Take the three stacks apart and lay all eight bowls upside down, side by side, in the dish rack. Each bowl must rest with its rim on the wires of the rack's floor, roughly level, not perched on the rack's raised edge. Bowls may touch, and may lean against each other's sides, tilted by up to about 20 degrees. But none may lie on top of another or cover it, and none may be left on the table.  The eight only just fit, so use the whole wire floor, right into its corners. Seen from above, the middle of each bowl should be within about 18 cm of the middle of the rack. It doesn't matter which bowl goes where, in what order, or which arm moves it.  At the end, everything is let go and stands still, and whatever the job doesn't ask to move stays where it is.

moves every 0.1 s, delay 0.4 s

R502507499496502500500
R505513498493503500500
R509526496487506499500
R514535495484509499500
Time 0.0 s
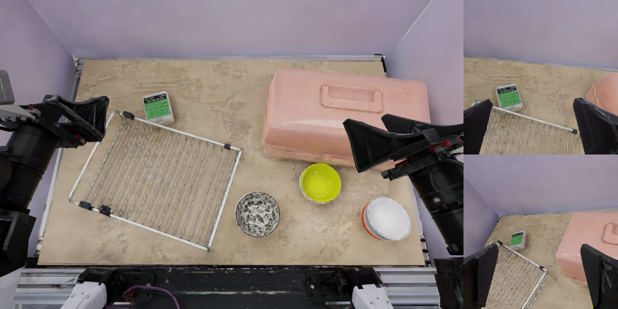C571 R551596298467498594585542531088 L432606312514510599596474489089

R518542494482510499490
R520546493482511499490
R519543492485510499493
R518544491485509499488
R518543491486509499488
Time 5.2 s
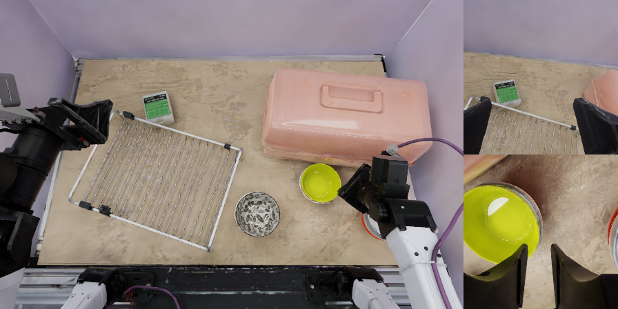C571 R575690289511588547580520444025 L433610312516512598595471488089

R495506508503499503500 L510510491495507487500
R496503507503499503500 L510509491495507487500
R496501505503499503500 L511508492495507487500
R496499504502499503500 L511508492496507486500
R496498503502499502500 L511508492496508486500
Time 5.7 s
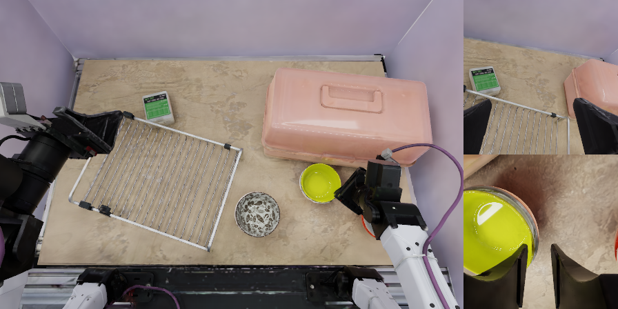C571 R575697289510588547580522444025 L438614309526516595589458483089

R496498502 L511506492497507486500
R496499502 L511501493498507487500
R496499501 L512500493499508487500
R497499501500499502493 L512500493499508487500
R498499500500499501493 L511502493498507487500
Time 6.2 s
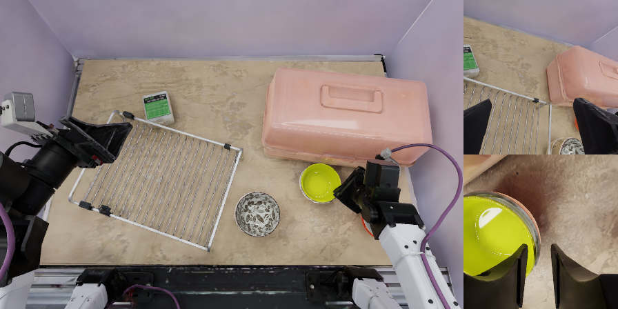C571 R575697290510587549579523444025 L441621306535520591581444481089

R499499500500499501477 L512501493498507487500
R500499500500500500481 L511500493499507487500
R500498500500500500489 L510500493499507487495
R501497499 L510501493499507487495
R501492499 L511500493499507487495
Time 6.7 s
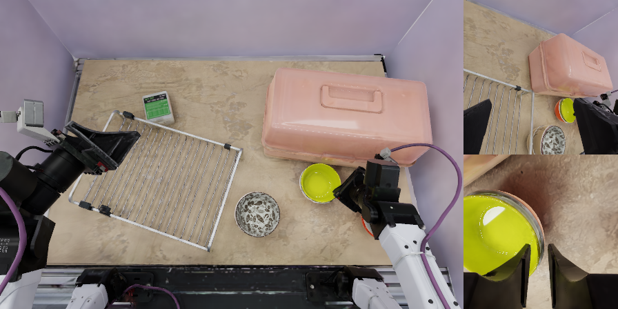C571 R574697291508587550579525445015 L446626303545521587570432480089

R501488499 L511500493499507487500
R501479499 L511500493498507487500
R501470499 L511499493499507487500
R501460502504498503496 L511500493499507487500
R500455504507495507496 L510500492499507487500
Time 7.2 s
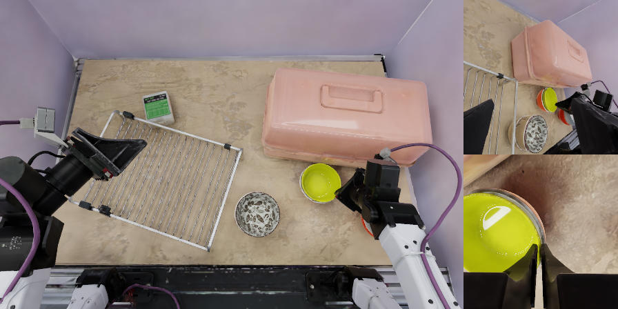C571 R574697291507587550580525445004 L450631301555519581558421480083

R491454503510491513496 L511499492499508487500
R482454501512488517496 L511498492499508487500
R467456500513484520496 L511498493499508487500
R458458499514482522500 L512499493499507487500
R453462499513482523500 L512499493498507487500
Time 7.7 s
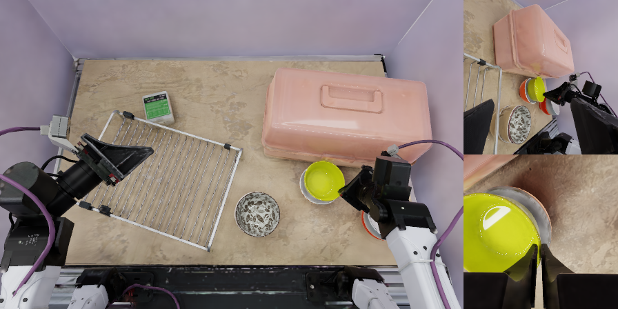C571 R574689290504586551579529445004 L454636298563516576544412482083

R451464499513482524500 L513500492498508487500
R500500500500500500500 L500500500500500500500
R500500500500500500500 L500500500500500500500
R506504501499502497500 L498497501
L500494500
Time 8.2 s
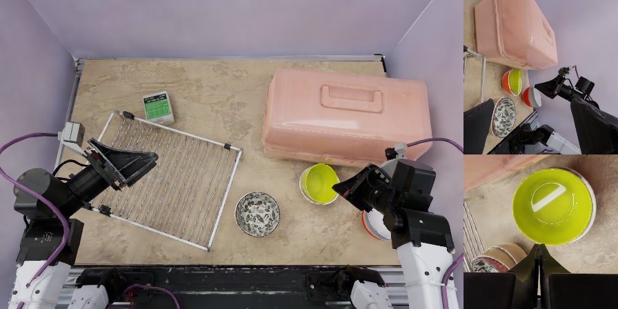C571 R564677291476576561575554462000 L457639296570511571530406486083

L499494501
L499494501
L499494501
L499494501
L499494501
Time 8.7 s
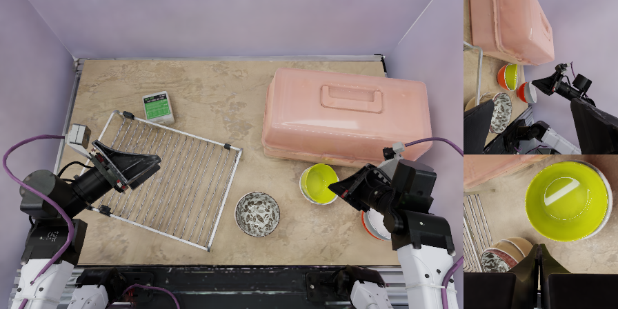C571 R562676290473574561574557464000 L458641295571511569527405488083

L500494501
L500494501
R497494502501499496500 L500494501
R493489505502499492500 L499495501
R487484510503498486514 L500497500
R483477515505498482510 L500500500
R485481521507500479518
R489493522506502478508
R499500518504505483507
R504503518506506484506
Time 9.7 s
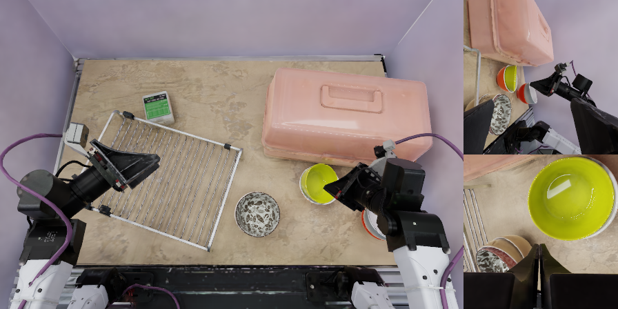C571 R558675291475576560580551469006 L458640295571510569528405486083

R507502518508506486506
R504504517508504486500
R502508512505503489500
R504511509503503490500
R505509508503503491500
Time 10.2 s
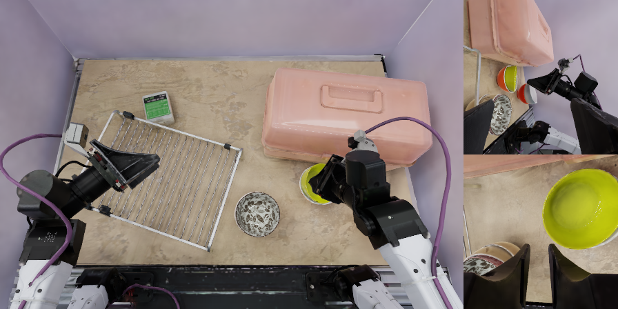C571 R552676294488578562591534476022 L458640295571510570528405486083

R503508508503502492500
R502509508503502492500
R502510507503502492500
R503507506503502493500
R504504505502502495500
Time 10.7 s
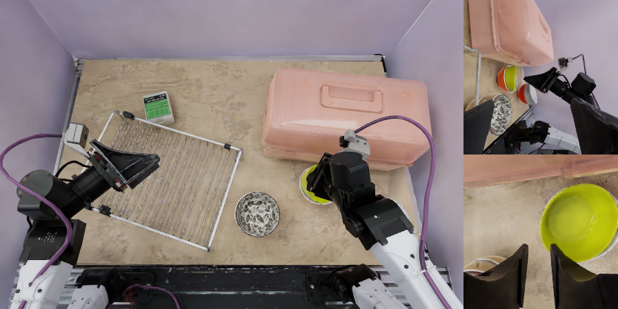C571 R551678297496575566594525477024 L458640295571510570528405486083

R504501505502502496500
R504501504501501497500
R504501504501501497500
R503502503501501497500
R503502503500501497500
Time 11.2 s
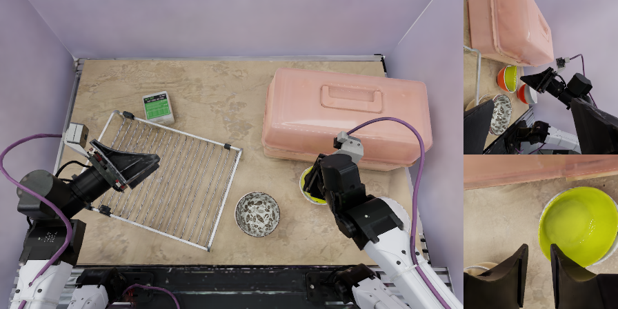C571 R551681298500574567595521477024 L458640295571510570528405486083

R502501501
hold
hold
hold
hold
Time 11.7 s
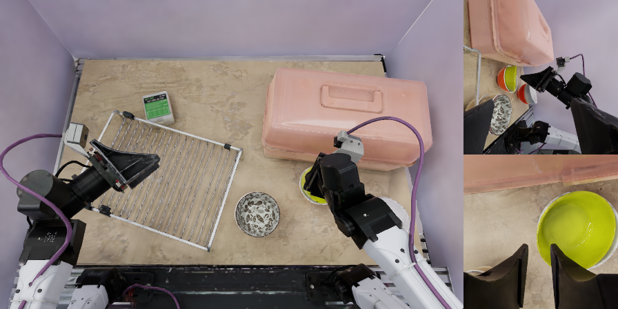C571 R552681299502574568595519476024 L458640295571510570528405486083

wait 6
R498503501501500501500 L501502502
R496508502 L501503503499501499500
R495513503502500502500 L502505505
R495518504502500503500 L502504505500502498500
R496523504 L503504505500502497500
R496524506 L503504505500503496500
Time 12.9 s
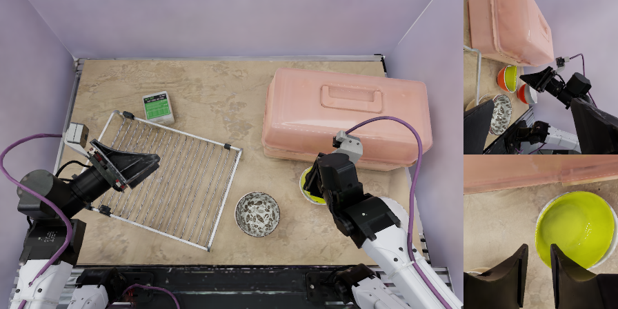C571 R552682299503574568595518476024 L458640295571510570528405486083

R495521507 L504506503499503496500
R495517506 L505505501499504496500
R496511505 L506505500499505496500
R496507503 L506506501498505496500
R497506502 L506507500498505496500
